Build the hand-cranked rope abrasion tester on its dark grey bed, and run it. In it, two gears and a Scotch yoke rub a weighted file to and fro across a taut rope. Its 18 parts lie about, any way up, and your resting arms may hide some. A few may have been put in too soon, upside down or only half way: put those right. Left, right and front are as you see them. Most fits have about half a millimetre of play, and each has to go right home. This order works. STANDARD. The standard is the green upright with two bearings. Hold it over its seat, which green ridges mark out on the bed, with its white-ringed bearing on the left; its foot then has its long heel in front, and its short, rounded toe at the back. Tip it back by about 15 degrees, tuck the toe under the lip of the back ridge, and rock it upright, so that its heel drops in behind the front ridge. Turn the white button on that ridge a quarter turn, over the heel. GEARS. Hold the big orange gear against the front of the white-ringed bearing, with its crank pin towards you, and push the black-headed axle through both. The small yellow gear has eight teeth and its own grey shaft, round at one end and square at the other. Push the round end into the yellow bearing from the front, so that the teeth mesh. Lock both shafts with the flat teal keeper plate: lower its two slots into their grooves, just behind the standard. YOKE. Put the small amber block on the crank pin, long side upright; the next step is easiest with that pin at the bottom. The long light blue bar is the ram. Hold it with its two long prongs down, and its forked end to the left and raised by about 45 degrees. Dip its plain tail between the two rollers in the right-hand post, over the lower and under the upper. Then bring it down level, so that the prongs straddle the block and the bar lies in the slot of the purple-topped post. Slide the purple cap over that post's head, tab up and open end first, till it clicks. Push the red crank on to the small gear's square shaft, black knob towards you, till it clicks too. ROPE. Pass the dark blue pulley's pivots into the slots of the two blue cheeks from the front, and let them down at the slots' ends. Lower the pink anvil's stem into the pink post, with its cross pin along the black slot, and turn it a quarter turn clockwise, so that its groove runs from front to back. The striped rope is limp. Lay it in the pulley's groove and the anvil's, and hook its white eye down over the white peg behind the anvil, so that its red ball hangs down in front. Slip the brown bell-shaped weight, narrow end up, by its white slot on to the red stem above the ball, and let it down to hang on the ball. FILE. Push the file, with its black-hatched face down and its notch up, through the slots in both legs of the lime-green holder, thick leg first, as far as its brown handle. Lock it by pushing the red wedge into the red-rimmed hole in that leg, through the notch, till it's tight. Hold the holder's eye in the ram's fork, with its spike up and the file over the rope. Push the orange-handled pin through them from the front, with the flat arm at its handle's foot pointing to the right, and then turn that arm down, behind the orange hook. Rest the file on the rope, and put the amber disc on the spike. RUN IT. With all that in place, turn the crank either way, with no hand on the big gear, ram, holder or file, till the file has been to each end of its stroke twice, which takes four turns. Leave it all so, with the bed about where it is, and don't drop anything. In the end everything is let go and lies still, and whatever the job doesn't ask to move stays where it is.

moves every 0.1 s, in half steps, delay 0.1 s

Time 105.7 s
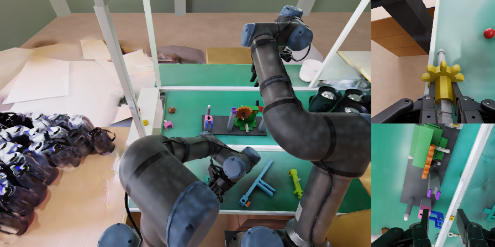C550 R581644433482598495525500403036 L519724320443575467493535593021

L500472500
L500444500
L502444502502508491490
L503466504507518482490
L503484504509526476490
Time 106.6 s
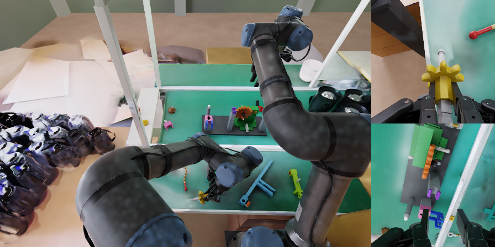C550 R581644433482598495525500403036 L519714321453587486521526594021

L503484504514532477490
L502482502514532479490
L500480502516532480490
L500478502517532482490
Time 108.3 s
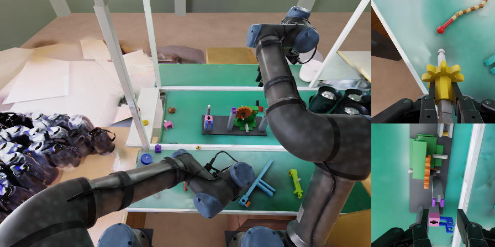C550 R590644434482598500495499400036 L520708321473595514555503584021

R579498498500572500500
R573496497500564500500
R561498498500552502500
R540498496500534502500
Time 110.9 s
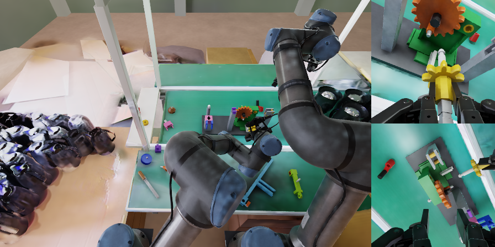C550 R606644434484598509449499414036 L593702409518561577591460511021

L543512571532512506490
L532514555527508504490
L520510537519506504490
L511510522511504502490
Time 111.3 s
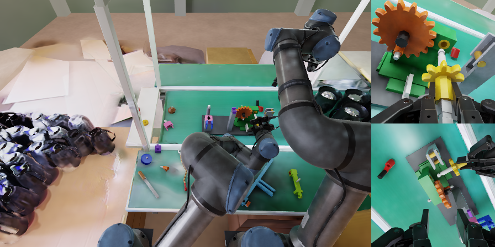C550 R606644434484598509449499414036 L600703420522547586592462498021

L504506509
L503504504
hold
hold
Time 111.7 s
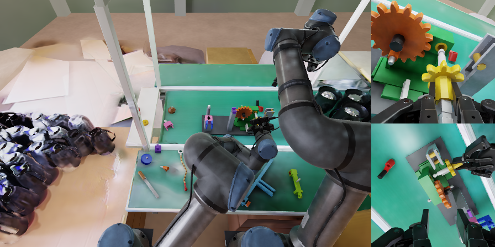C550 R606644434484598509449499414036 L600704421522546586592462497021

L502504500
L502504500
hold
hold
hold
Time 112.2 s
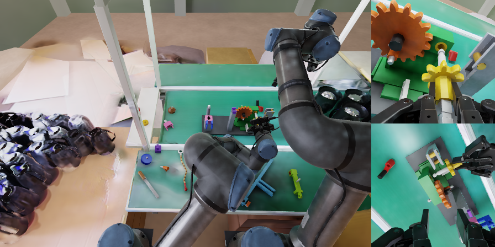C550 R606644434484598509449499414036 L600704421522546586592462497021

hold
L500500502502500498490
L501500504501500494490
L501500504500500490490
L497500507500500488490
L497500505500500490490
L497500507
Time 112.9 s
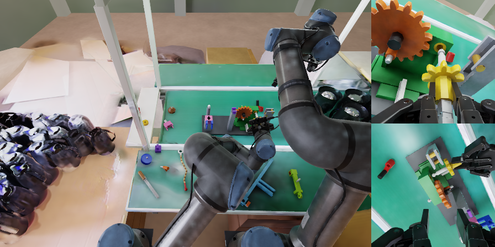C550 R606644434484598509449499414036 L601704422526544586589455496021

L499502504
L497502507
L497500507
L498500509
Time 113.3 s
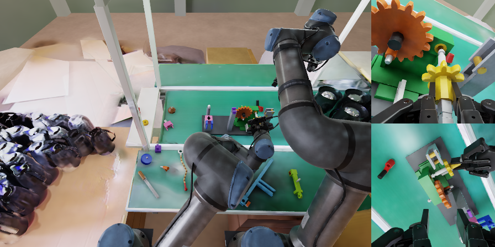C550 R606644434484598509449499414036 L601704423526544586589455496021

L499500506
L499500506
L499500506
L499500506
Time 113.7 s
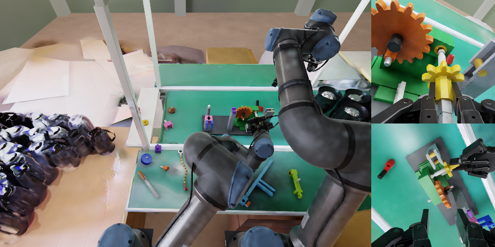C550 R606644434484598509449499414036 L601704423526544586589455496021

L499500506
L497500507
L498500509
L500500508
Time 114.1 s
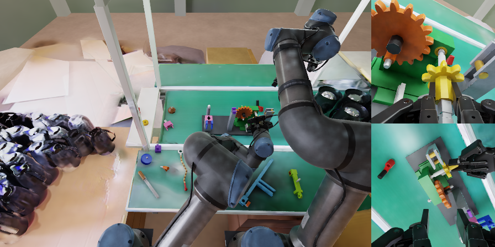C550 R606644434484598509449499414036 L601704425526544586589455496021

L499500506
L499500504
L499500504
L499500506
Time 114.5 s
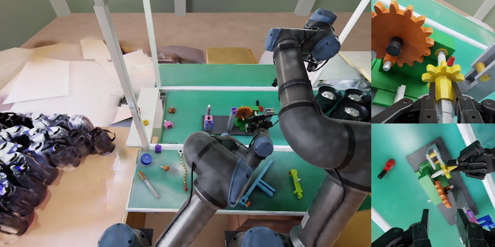C550 R606644434484598509449499414036 L601704425526544586589455496021

L499500506
L499500506
L499500506
L499500506
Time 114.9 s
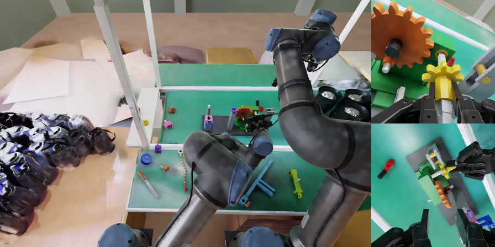C550 R606644434484598509449499414036 L601704426526544586589455496021

L499500506
L499500506
L499500506
L499500506
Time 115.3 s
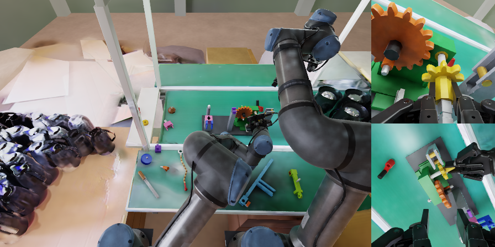C550 R606644434484598509449499414036 L601704427526544586589455496021

L499500506
L499500506
L501500504
L499500504
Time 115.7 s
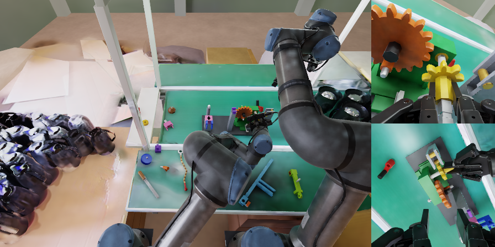C550 R606644434484598509449499414036 L601704428526544586589455496021

L499500506
L499500506
L499500506
L499500506
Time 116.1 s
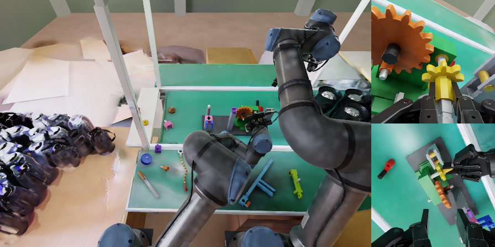C550 R606644434484598509449499414036 L601704429526544586589455496021

L499500506
L499500506
L499500504
L499502506
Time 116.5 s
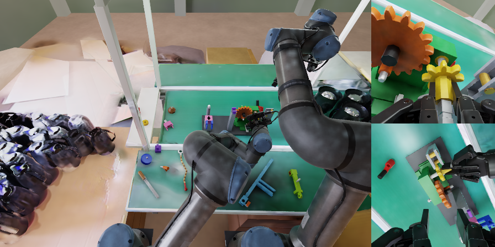C550 R606644434484598509449499414036 L601704430526544586589455496021

L499502506
L499500506
L499500506
L499500506
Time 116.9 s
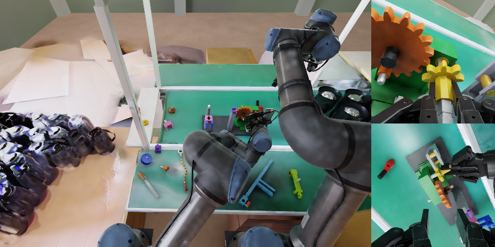C550 R606644434484598509449499414036 L601704431526544586589455496021

L499500506
L501500504
L501500506
L499500506
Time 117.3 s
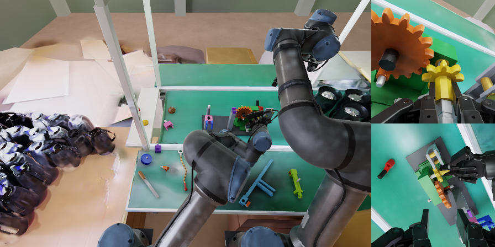C550 R606644434484598509449499414036 L601704432526544586589455496021

L499502506
L499500504
L499500506
L499500504
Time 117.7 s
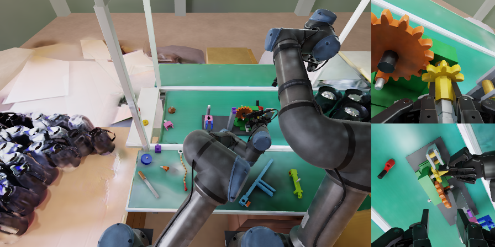C550 R606644434484598509449499414036 L601704433526544586589455496021

L499500506
L499500506
L499500506
L499500506
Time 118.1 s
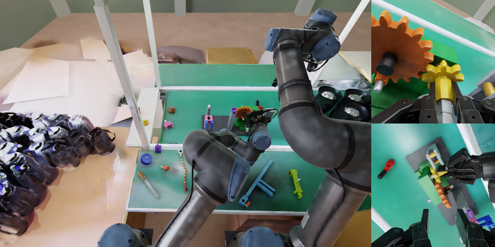C550 R606644434484598509449499414036 L601704434526544586589455496021

L499500506
L499500506
L499500504
L499500504
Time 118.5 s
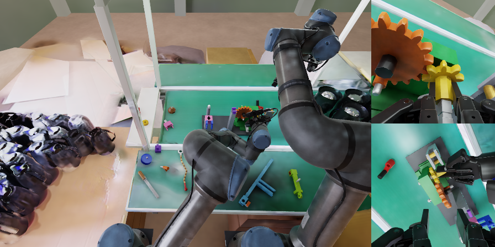C550 R606644434484598509449499414036 L601704435526544586589455496021

L499500506
L501502506
L501502506
L499500506
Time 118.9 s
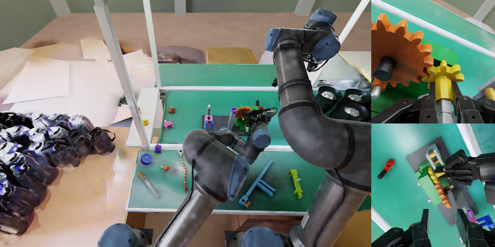C550 R606644434484598509449499414036 L601704436526544586589455496021

L499500506
L499500504
hold
hold
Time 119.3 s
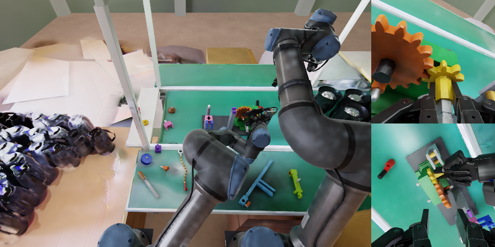C550 R606644434484598509449499414036 L601704436526544586589455496021

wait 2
L500502500500500500514
L500502500500500500505
L500500500500500500505
hold
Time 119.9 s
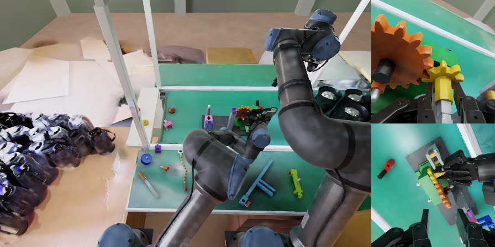C550 R606644434484598509449499414036 L601704436526544586589455496028

hold
hold
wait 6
L496494491
L494490479
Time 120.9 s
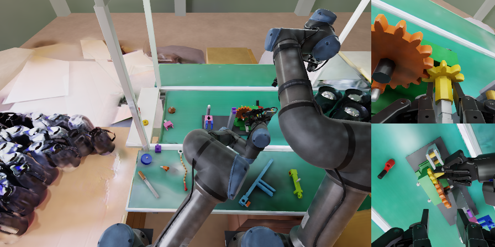C550 R606644434484598509449499414036 L601704436526544586589455496026

L493486475
L496484472
L494484473
L493482469
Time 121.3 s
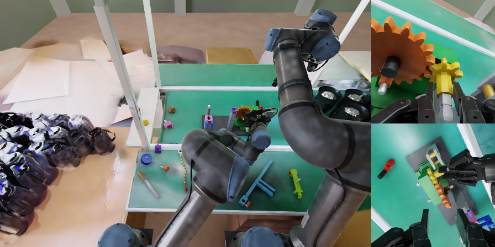C550 R606644434484598509449499414036 L599702432526544586589455496026

L493482469
L495486478
L495480478
L495472477
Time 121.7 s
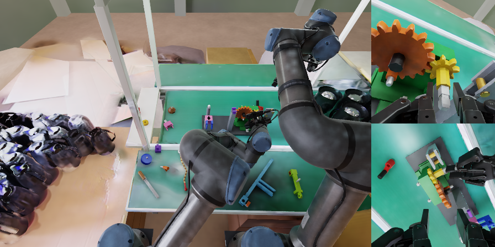C550 R606644434484598509449499414036 L598700428526544586589455496026

L493446469
L494428471
L498444482
L500476492
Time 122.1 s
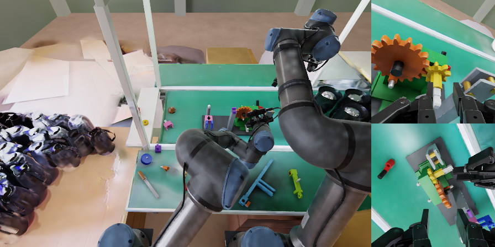C550 R606644434484598509449499414036 L597689423526544586589455496026

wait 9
L498502498498500502500
L492508491493502506500
L484516481484504512500
L473522467477508515500
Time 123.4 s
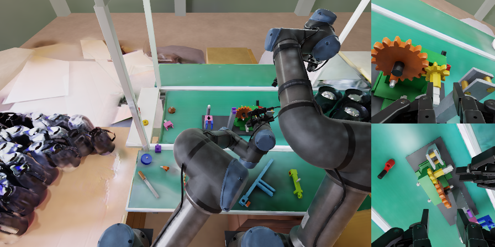C550 R606644434484598509449499414036 L595692421525550583591459498026

L458530456470510521500
L446540438462512524500
L432546420456512525500
L420550402452512524500
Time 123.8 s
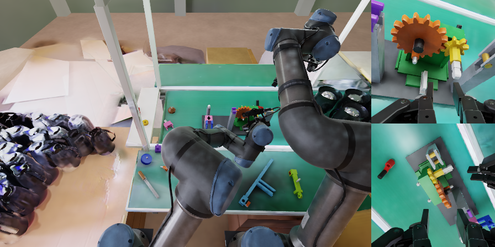C550 R606644434484598509449499414036 L587699411522569569596471499026

L406554385450510523500
L399552368446510524500
L392548353445508522500
L390540345445508520500
